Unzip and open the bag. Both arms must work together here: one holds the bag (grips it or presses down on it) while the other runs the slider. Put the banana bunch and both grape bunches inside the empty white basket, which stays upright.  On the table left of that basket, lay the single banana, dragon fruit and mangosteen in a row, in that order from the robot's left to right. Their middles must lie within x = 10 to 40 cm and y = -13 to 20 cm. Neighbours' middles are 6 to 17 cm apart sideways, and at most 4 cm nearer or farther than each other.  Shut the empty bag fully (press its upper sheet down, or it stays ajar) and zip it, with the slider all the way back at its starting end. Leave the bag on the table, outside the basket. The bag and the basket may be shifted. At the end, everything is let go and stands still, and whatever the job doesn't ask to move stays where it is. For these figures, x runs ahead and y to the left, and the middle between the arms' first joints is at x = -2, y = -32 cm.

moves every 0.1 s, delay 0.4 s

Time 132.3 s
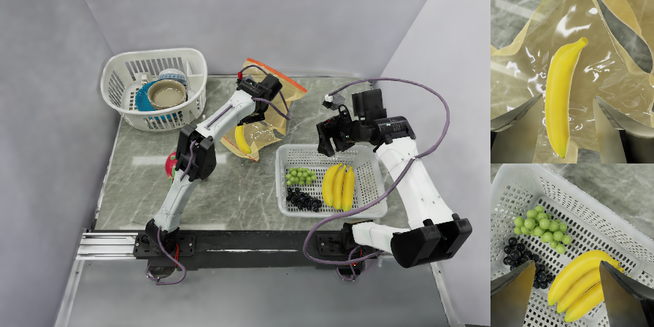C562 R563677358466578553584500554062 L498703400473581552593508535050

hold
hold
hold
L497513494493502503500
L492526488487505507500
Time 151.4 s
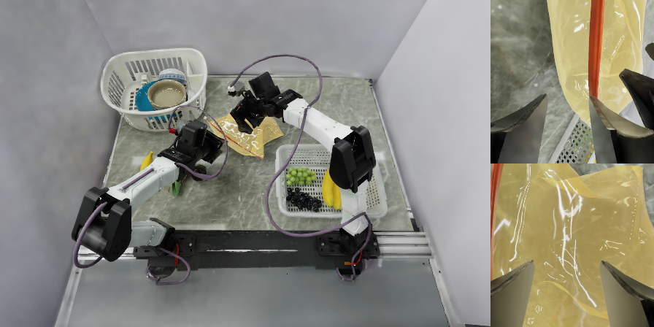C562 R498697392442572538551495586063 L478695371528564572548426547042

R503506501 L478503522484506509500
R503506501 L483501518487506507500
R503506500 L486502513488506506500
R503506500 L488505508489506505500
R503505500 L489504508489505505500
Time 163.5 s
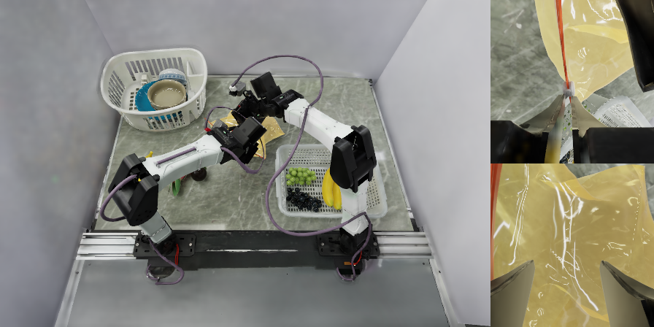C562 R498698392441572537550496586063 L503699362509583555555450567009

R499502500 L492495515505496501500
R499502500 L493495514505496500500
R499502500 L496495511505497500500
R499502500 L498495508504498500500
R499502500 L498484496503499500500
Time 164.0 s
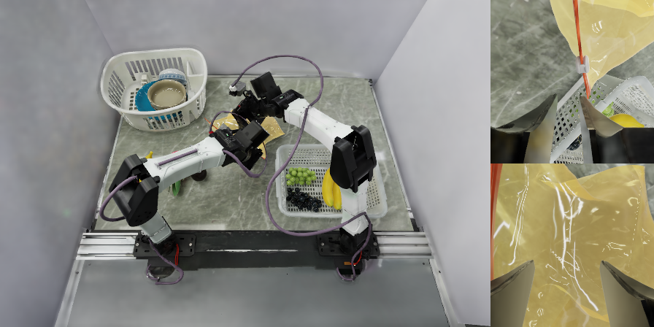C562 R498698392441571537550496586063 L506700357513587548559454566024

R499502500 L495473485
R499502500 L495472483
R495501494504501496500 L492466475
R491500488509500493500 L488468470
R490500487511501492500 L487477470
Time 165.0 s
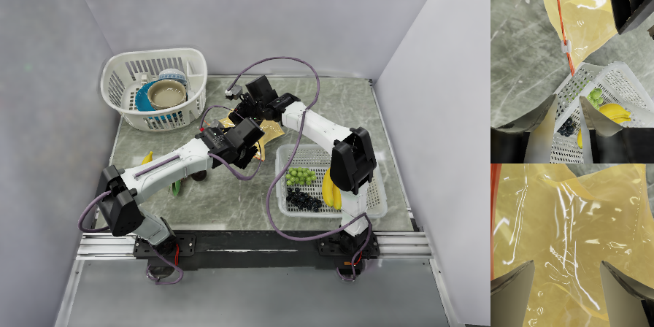C562 R496698389446573543550486586063 L501686351513583554558449564024

R504470488508500498500 L494503492497498503500
R516458495506500501500 L496504494497499502500
R515457498505500504500 L498503495498499502500
R519451508506500507500 L498503495
R519445518508500510500 L499502495
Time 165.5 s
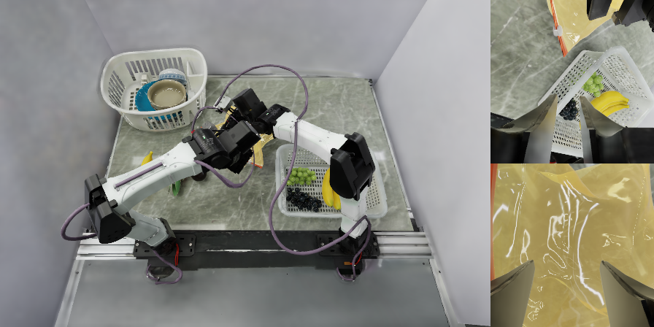C562 R495699384457575551546470584063 L498679345513583554557449564024

R520438524510499513500 L500502497
R512435523511498515500
R505433522513497516500
R497432520514495516500
R492431519514495517500
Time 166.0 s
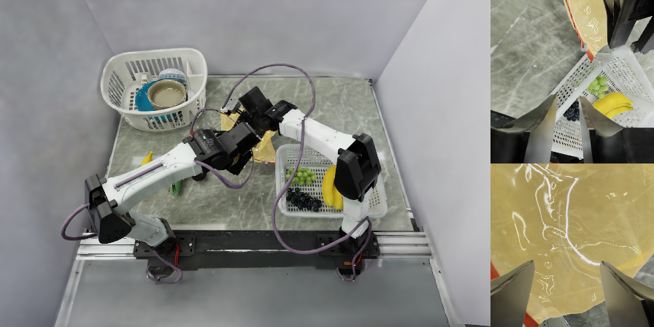C562 R509699384467582546545471584063 L497680343511584553557451566024

R486432518515495517500
R485432518516496517500
R485434516516496517500
R485434516516496517500
R486433518516496517500
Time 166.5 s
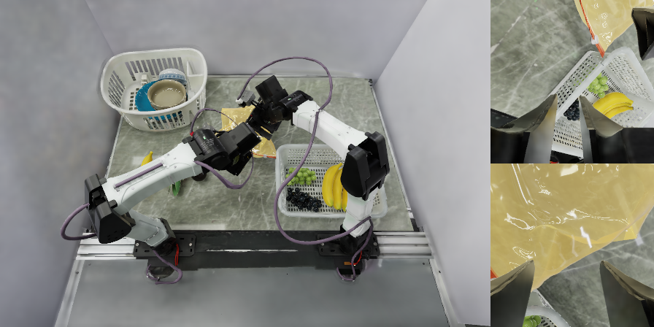C562 R518696387468584545546473584063 L497680343511584553557451566024

R486432519517496517500
R484432518517496517500
R485434517517496517500
R483435516517497517500
R481436516517497517500
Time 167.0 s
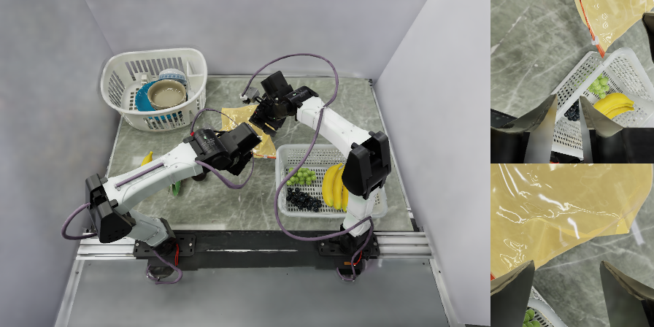C562 R521694389468584544546473585063 L497680344511584553557451566024

R479436515517497517500
R478436514517497517500
R478438514517497517500
R478439514517497517500
R480442514517497516500
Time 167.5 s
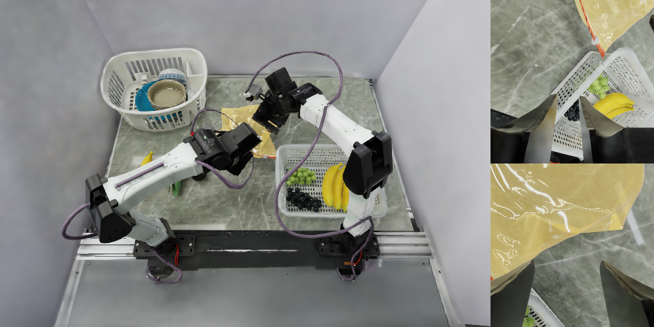C562 R523693390468584543545474585063 L497680344511584553557451566024

R483452514515498513500
R487470512511499509500
R490489511506500505500
R493503508
R496508505
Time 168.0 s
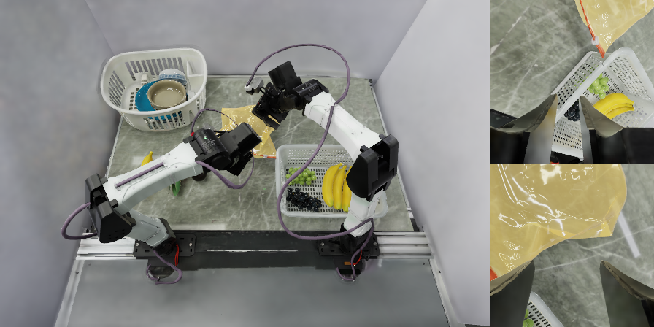C562 R520680391458576550546470584063 L497680344511584553557451566024

R498509503
R499511501
R500512500497500498500
R500512500497500498500
R501511500497500498500
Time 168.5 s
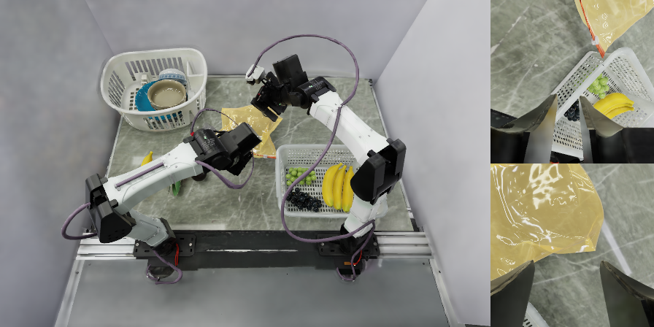C562 R518674394454569555548467581063 L497680344511584553557451566024

R501508499
R501503498
R501501497
R501501497
R502501498
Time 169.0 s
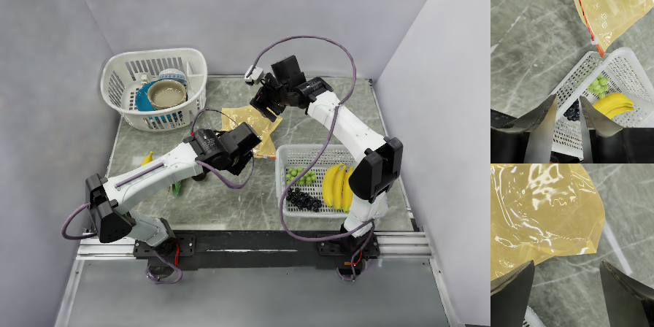C562 R517677395454571554547468582063 L497680344511584553557451566024

R502501498
R502501498
R501501497
R501500498
hold
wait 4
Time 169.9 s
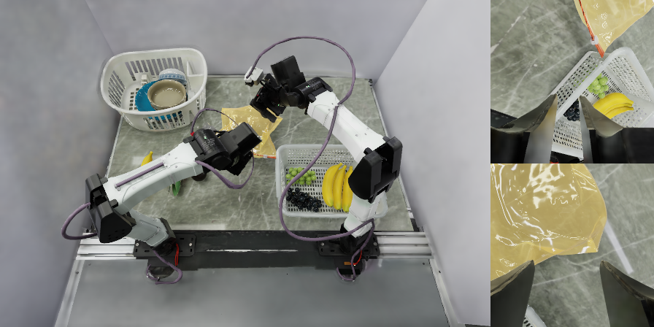C562 R518678394455571554547468582063 L497680344511584553557451566024

hold
hold
hold
hold
hold
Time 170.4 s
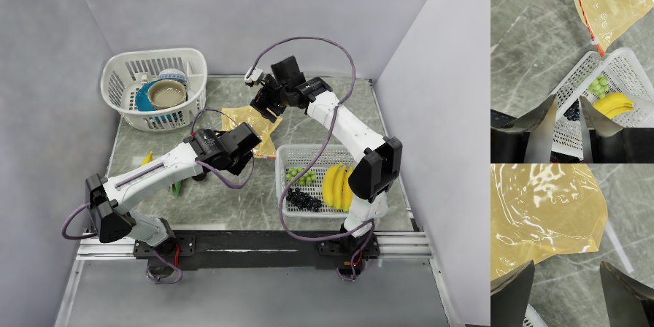C562 R518678394455571553547468582063 L497680344511584553557451566024

hold
hold
hold
hold
hold
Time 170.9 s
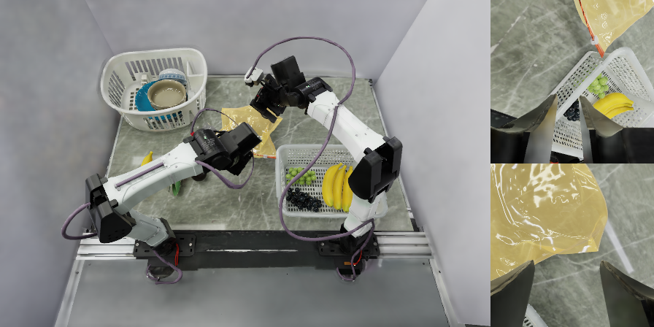C562 R518678394455571553547468582063 L497680344511584553557451566024

done
